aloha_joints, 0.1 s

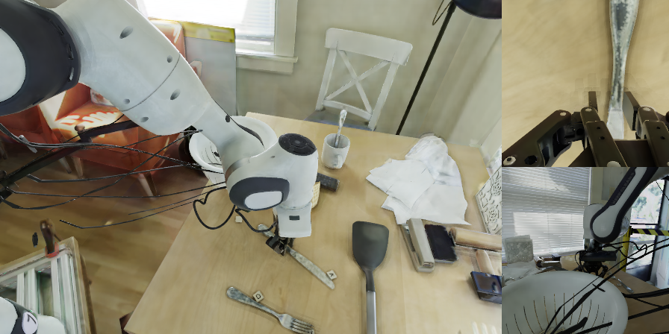R joints 15 36 -20 -117 19 149 58, 585 -57 25, -1 -3 -100, 96 27 -2, 30. Camera 328 -348 688, 35 63 -70, 87 -50 -2
[0.267, 0.632, -0.346, -2.034, 0.332, 2.600, 1.009, 0.35]

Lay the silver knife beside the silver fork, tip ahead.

[0.226, 0.665, -0.308, -1.997, 0.363, 2.602, 0.969, 0.35]
